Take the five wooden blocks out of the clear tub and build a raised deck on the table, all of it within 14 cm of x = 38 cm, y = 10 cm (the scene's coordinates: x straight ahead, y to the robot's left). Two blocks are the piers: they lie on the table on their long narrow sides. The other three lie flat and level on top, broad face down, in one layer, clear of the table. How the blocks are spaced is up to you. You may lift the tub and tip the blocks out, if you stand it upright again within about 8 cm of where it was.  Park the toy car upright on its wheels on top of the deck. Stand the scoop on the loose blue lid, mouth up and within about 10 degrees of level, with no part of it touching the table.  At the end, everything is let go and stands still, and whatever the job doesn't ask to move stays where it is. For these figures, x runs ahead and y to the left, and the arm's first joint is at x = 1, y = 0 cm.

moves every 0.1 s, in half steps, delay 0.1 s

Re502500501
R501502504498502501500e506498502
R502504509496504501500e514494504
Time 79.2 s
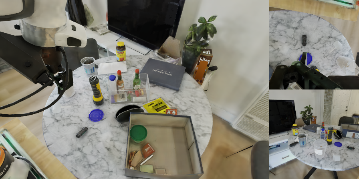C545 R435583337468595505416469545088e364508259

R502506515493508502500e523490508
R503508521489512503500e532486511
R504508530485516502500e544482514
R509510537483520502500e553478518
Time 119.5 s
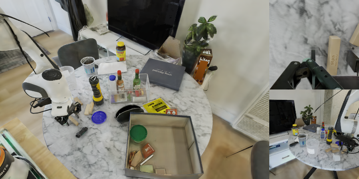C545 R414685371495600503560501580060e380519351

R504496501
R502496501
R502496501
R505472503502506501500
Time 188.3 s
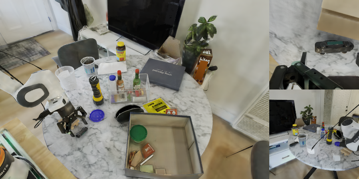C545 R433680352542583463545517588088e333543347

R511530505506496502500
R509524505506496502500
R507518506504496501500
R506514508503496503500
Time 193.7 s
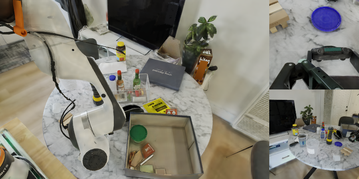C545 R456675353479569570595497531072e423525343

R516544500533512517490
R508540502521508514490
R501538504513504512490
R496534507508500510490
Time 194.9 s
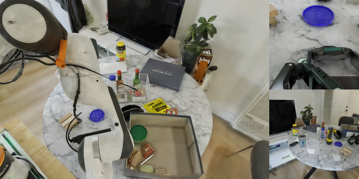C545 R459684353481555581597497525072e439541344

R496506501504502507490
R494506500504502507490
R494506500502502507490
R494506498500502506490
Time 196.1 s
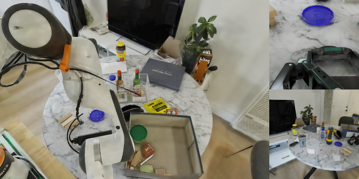C545 R459685353481553583597500523072e441543344

R496498501
R496498499
R496498499500498500516
R496498499500498500516
R498498499500498500516
R498498499500498500509
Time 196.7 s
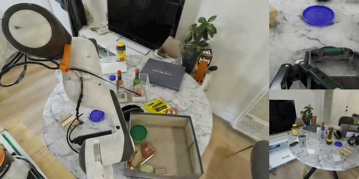C545 R458685353480553582597500523083e441543344

hold
hold
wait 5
R504470486498500499500
R507442475494500498500
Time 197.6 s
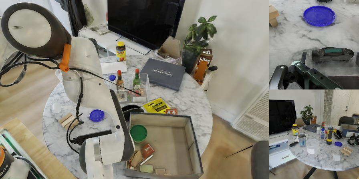C545 R458685353479553582597500524088e440542344

R508420477480502497500
R503406488465506493500
R495424505453506490500
R482442520449506489500
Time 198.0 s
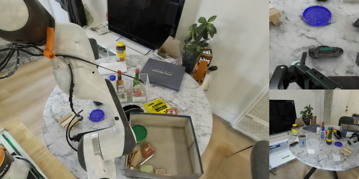C545 R461677348480562576597501525088e433533343

R473464524449504489500
R473480516447504490500
R480490507447506488500
R487494501447506488500
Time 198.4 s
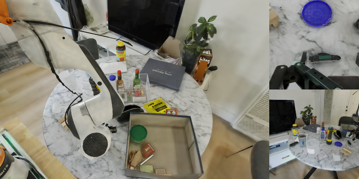C545 R460672352485581556597502524088e414518342

R492498498448504486500
R495500497448504486500
R497502495448504486500
R499506496446502486500
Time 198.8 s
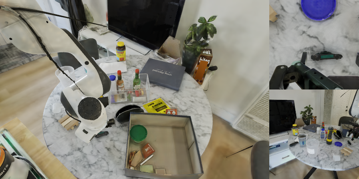C545 R458672354490594532597502523088e402514343

R501508496446502486500
R505512497444502483500
R512518495443502481500
R517522490441502480500
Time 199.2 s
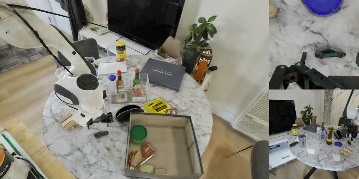C545 R456672355494600507597504522088e392516347

R522524487442500478500
R524524488440500478500
R522522487443500481500
R524520488446500484500
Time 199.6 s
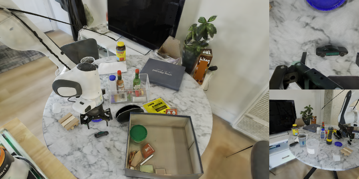C545 R455674355502598481598502522088e379524356

R526514488462500486500
R526510488475502491500
R522504489487502494500
R515500491494502498500
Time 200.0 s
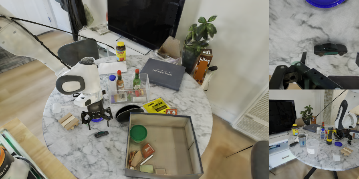C545 R457677354509593464597500522088e368535362

R507498496
hold
hold
hold
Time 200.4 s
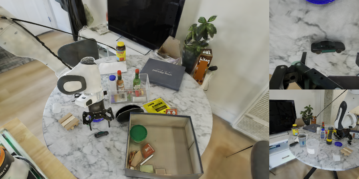C545 R458676354509592463598499521088e368537363

hold
hold
hold
hold
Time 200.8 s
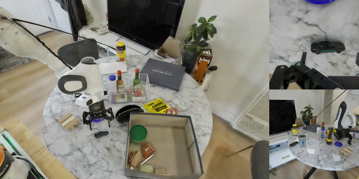C545 R458676354508592462598500521088e367537364

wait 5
R499518496
R500530494499496502500
R500540492
R506540493
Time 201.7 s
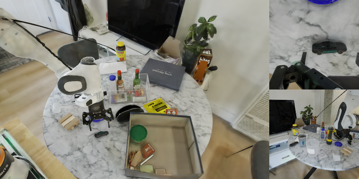C545 R457678353508592461598501522088e367538364

R512538495
R517534498505496497500
R516532500505496497500
R514532502505498497500
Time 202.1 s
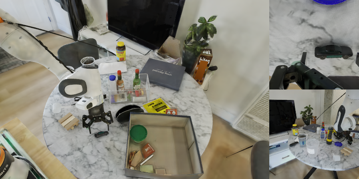C545 R457682352508591460597502523088e368541366

R514532502507498498500
R514530502507498498500
R514524502505498497500
R512518503
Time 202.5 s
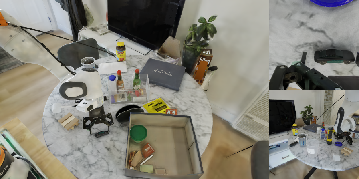C545 R457685351508591460597502523088e369543367

R511514505505498497500
R511512505507498498500
R511510505507500498500
R512510503507500498500
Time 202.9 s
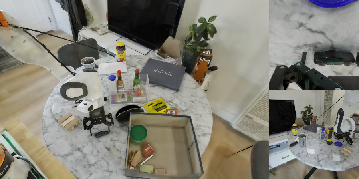C545 R458686351508591460597502524088e370544368

R508508500
R504506501
hold
R499500504
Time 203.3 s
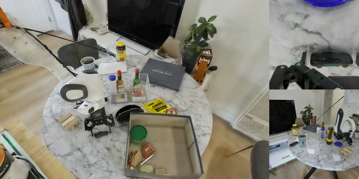C545 R459687351509592462597500524088e372544368

R497498503
R497498503
R496498501
R496498501
R496498501
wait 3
R498498499500500500460
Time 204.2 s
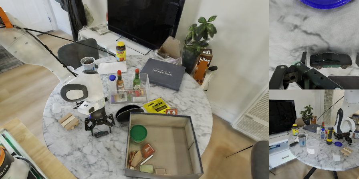C545 R459687352509592462597500524088e372544368

R498498499500500500460
R499498498498500499460
R499498498498500499460
R499498496498500499460
